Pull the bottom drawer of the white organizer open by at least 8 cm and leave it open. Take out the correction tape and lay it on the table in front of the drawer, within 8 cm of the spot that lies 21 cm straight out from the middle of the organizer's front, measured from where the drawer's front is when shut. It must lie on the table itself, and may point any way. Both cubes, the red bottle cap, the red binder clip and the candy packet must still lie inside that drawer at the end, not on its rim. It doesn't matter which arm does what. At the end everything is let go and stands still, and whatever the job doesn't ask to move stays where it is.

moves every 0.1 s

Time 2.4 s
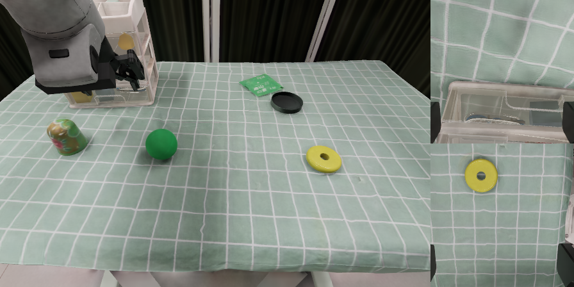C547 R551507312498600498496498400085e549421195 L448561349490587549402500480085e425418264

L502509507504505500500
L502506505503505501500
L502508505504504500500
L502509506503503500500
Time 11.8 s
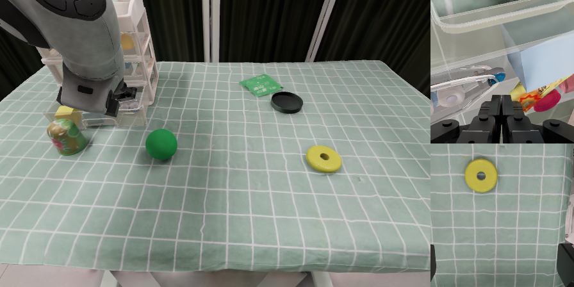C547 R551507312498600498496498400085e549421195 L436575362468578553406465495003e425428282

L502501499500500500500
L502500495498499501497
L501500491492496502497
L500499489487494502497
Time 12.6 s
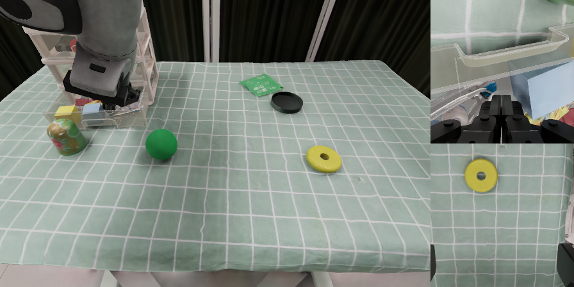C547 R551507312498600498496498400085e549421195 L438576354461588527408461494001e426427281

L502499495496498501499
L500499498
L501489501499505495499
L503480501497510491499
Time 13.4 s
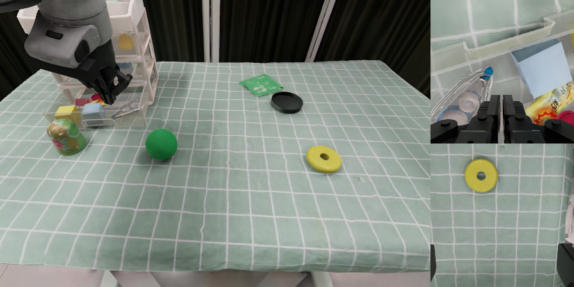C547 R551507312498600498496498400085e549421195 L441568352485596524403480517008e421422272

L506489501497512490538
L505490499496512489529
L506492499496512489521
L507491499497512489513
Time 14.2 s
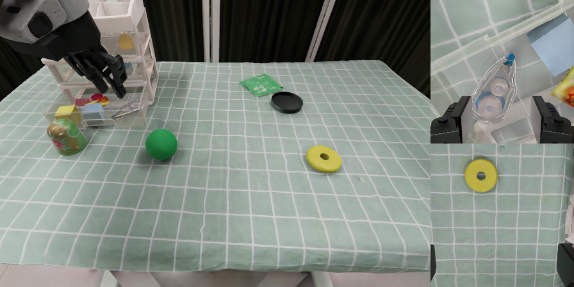C547 R551507312498600498496498400085e549421195 L445563352508598519407500538042e415421268

hold
hold
hold
hold
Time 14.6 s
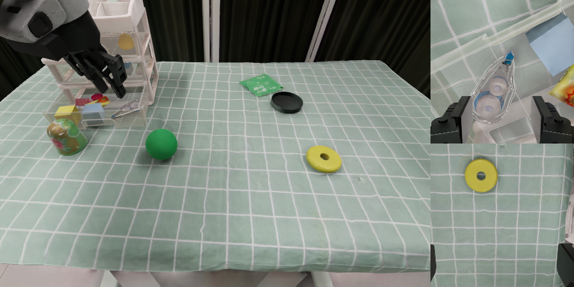C547 R551507312498600498496498400085e549421195 L444563352508598519407500538042e415421269

hold
hold
L502507500498504499500
L504514500496509498500
L504524502496507498500
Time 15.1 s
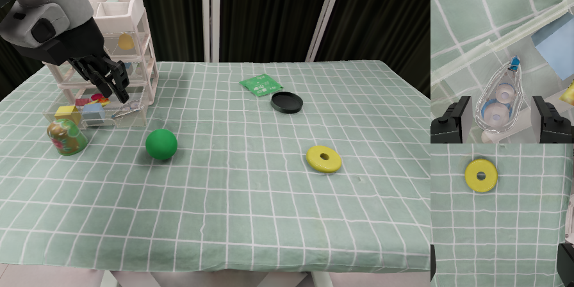C547 R551507312498600498496498400085e549421195 L445567352510598515411503545042e412423272

L502525505499503499500
L503521504
L504515504
L499512504
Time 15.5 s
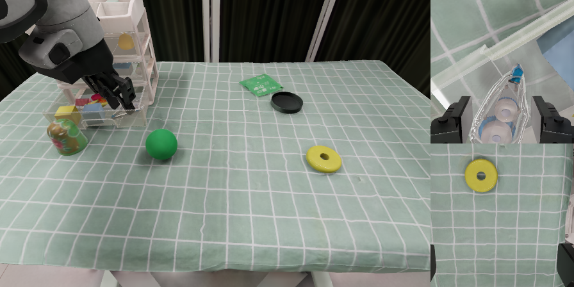C547 R551507312498600498496498400085e549421195 L446576353511598514411503546042e410428281

L499508503
L500503501500500500460
L500499501500500500460
L500498500500500500461
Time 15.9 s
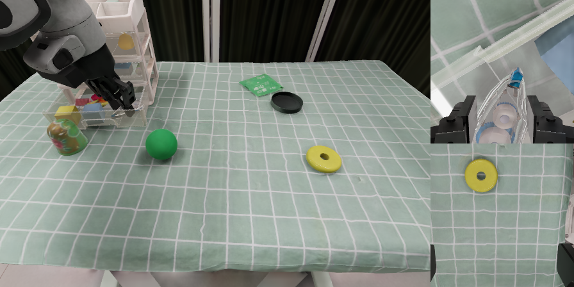C547 R551507312498600498496498400085e549421195 L446577354511598514411503546035e410430282

L501499499500500500466
L500499500500500500466
L500499500500500500466
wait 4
L500489500
L500478500
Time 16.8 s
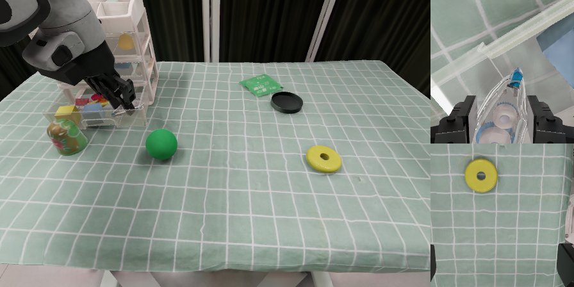C547 R551507312498600498496498400085e549421195 L447576354511598514411504546035e409429282

L499482499
L499495498
L503504499
L501502502
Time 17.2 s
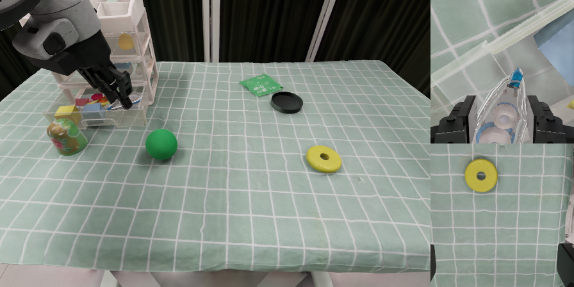C547 R551507312498600498496498400085e549421195 L446572353511599513411503546035e409426277

L500500502
hold
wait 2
L501488495500498500490
L501475490500497500490
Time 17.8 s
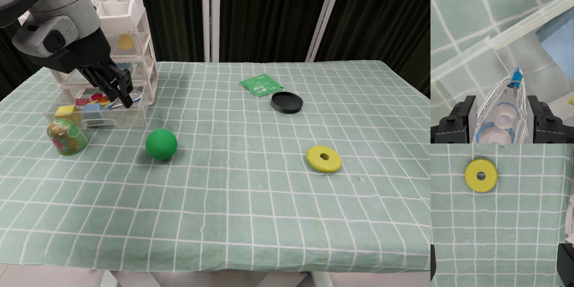C547 R551507312498600498496498400085e549421195 L447569353511598514411504545035e410425275

L499466484500497501490
L498468481
L501482477499496500490
L500493473498493500490
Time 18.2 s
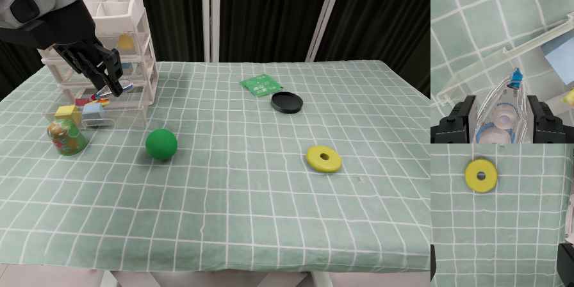C547 R551507312498600498496498400085e549421195 L447559345510599514408504539035e420417260

L502501469497488501490
L501502467497485502490
L503506463497483503490e563499466
L505508459497481502490e543501469
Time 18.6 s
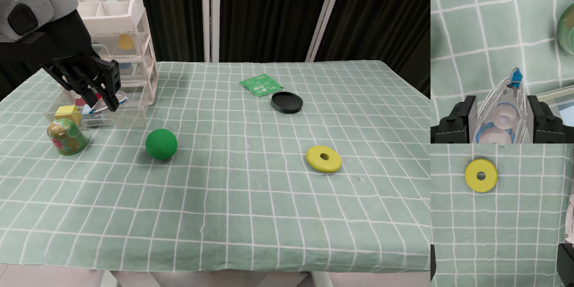C547 R551507312498600498496498400085e549421195 L448560332505599511402503519035e439416250

L502513464498483502490
L499517474497484501490
L499523480497485501490
L501529482497486501490
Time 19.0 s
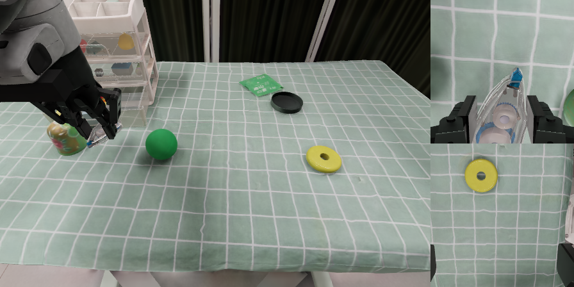C547 R551507312498600498496498400085e549421195 L448567321501600508400501497035e443416248

L501528492499492500490e505509533
L500529495500495500490e523514531
L503528494500497500490e528515527
L502527493e525514526
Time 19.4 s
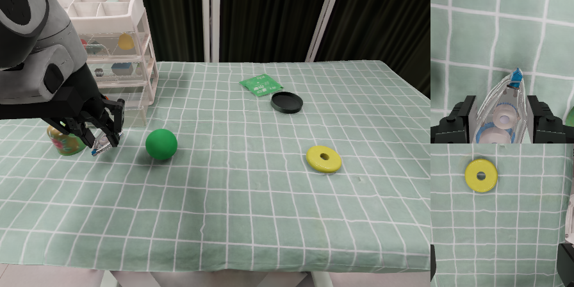C547 R551507312498600498496498400085e549421195 L448572321500600509400501493035e444418254

L502521493498498500522e516511521
L502514495498498499522e508507515
L501506498499499500522
L500500500501500500515
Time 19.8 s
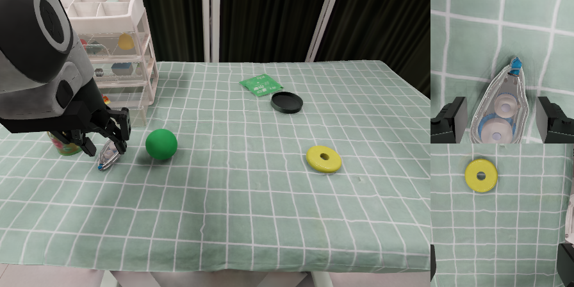C547 R551507312498600498496498400085e549421195 L448577320500600507400501491053e448420259

L500501498500500500507
L499501498
L499501498
hold
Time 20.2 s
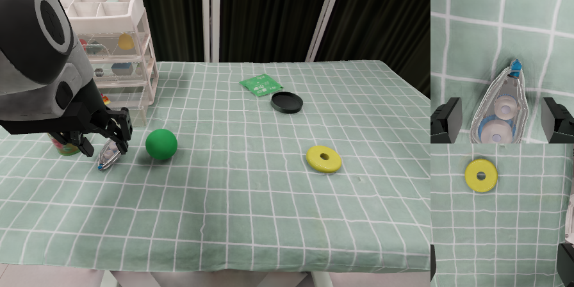C547 R551507312498600498496498400085e549421195 L448577320500600508400501491056e448420259

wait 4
L500487499500500500506
L500474499500500500506
L502456496e486483437
L500445493e518493409
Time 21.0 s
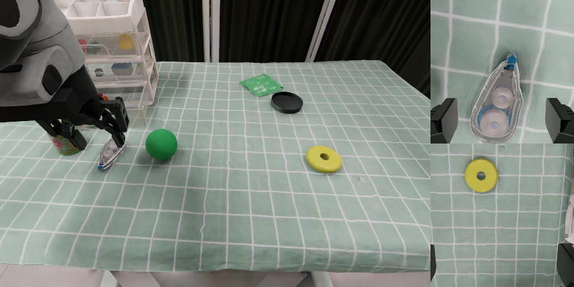C547 R551507312498600498496498400085e549421195 L446572319499600506400500491062e443417253

L503450497e527497415
L512448504503501498500e517496421
L517451507504501495500e501494433
L516459506503501494500e494495447
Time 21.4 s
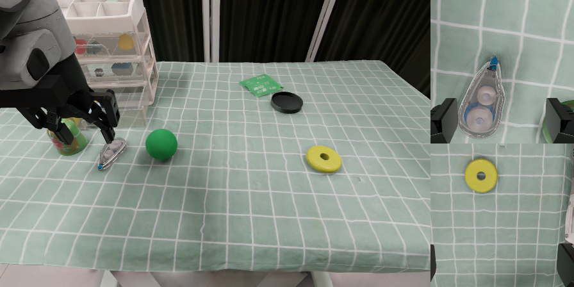C547 R551507312498600498496498400085e549421195 L445566318496600505400496491062e450417242

L515469504503501495500e494496460
L511481501502500496500e495498475
L503494499
L497501500
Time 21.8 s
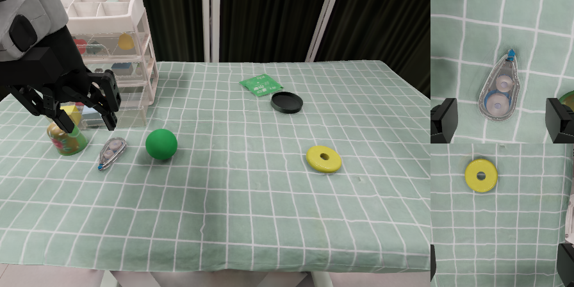C547 R551507312498600498496498400085e549421195 L448560318500600507400500491062e448416233

L500499503
L502499502
hold
hold
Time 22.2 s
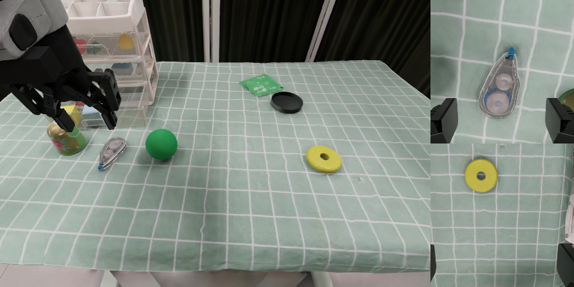C547 R551507312498600498496498400085e549421195 L448559319500600507400501491062e448416233

hold
hold
hold
hold
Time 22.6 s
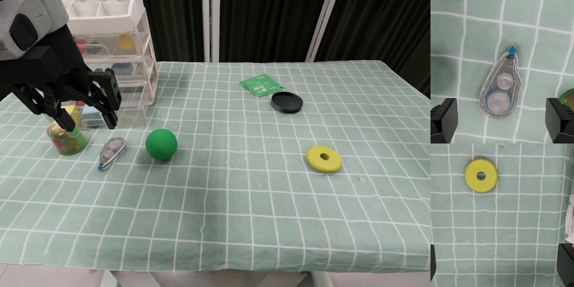C547 R551507312498600498496498400085e549421195 L448559319500600507400501491062e448416233

hold
hold
hold
hold
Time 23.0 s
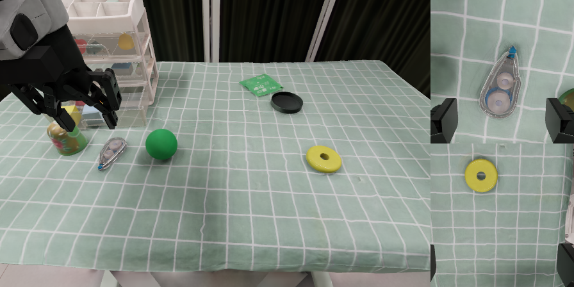C547 R551507312498600498496498400085e549421195 L448559319500600507400501491062e448416233

hold
hold
hold
hold
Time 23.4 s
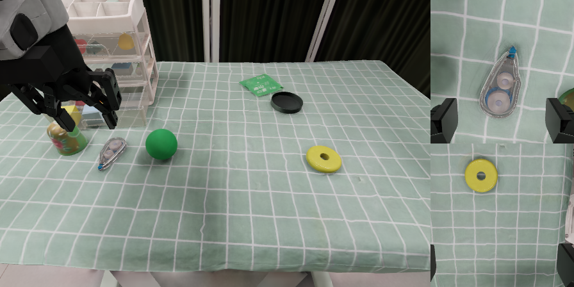C547 R551507312498600498496498400085e549421195 L448559319500600507400501491062e448416233

done
